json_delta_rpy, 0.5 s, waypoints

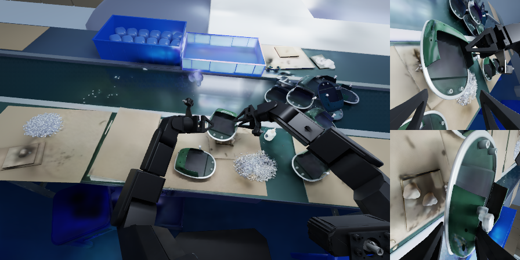R 577 -49 137, 14 74 -66, 20 63 75, 37. L 530 111 181, 30 -83 -47, -45 -56 70, 69. Camera 91 206 775, 57 -6 -82, -5 -100 5

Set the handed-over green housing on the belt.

{"right": {"position": {"x": 46.3, "y": -35.0, "z": -8.0}, "rotation": {"roll": 0.4, "pitch": -0.1, "yaw": -22.9}, "grip": 0.26}, "left": {"position": {"x": -23.4, "y": -15.5, "z": -16.8}, "rotation": {"roll": 5.7, "pitch": -16.6, "yaw": -13.0}, "grip": 0.70}}
